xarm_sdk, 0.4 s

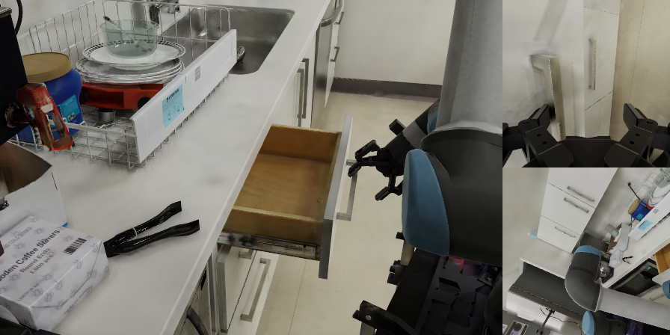R 381 -453 -141, 56 30 -77, -75 -22 -62, 85. Camera 111 563 556, 42 -73 -54, -87 -50 0
arm.set_servo_cartesian([380.7, -452.8, -140.9, -141.1, 6.2, -68.9])
arm.set_gripper_position(849)

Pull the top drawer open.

arm.set_servo_cartesian([352.5, -459.6, -143.0, -141.4, 6.5, -69.0])
arm.set_gripper_position(850)
